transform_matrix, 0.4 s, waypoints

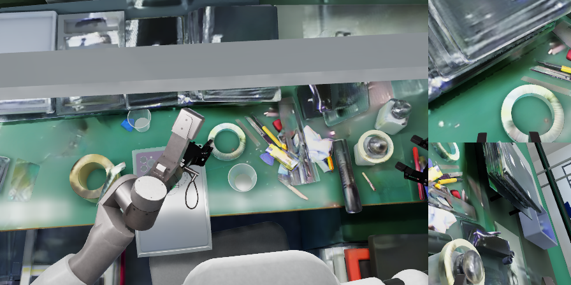R 251 -430 158, 73 64 -25, 50 -25 83, 70. L 386 4 114, 54 -51 -67, -67 -74 1, 39. Camera 105 28 1089, 26 -5 -96, -20 -98 0
right matrix: -0.467 0.500 0.729 0.251 0.728 -0.251 0.638 -0.430 0.503 0.828 -0.247 0.158; gripper: 0.070
left matrix: 0.502 -0.673 0.543 0.386 -0.445 -0.739 -0.505 0.004 0.742 0.012 -0.670 0.114; gripper: 0.039

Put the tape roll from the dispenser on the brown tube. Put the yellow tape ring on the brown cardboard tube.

right matrix: -0.598 0.429 0.677 0.239 0.717 -0.092 0.691 -0.474 0.359 0.899 -0.252 0.133
left matrix: 0.497 -0.674 0.546 0.388 -0.453 -0.739 -0.499 0.006 0.740 0.001 -0.673 0.113; gripper: 0.040
